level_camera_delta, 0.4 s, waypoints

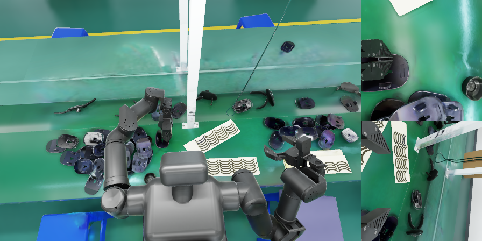R 431 970 394, -36 59 72, 90 2 43, 108. L -97 1197 502, 0 95 -32, -100 0 -1, 6. Camera 1226, -1 89 46, 100 1 0

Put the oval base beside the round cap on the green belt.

L501472500500495500494
